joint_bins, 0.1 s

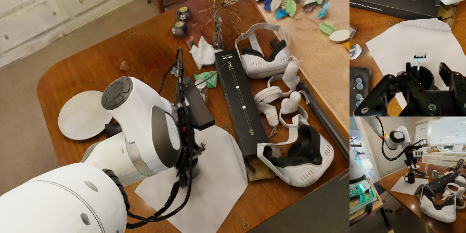R joints -6 0 -24 -137 -31 146 -99, 445 -311 180, 2 -38 -93, -100 -5 -1, 52. Camera 128 -244 866, 52 -5 -85, -32 -94 -13

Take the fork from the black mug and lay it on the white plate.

126 133 128 129 129 133 127 151
